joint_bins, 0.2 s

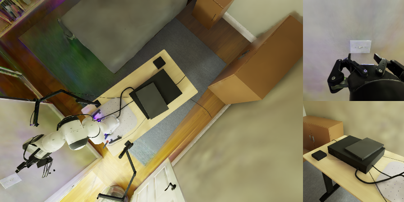R joints -3 -20 -10 -146 149 140 -68, -73 -591 348, 13 -99 0, 1 0 100, 84. Camera 194 489 1452, -8 6 -99, 60 80 0

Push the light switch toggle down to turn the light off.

127 128 129 128 128 128 128 255
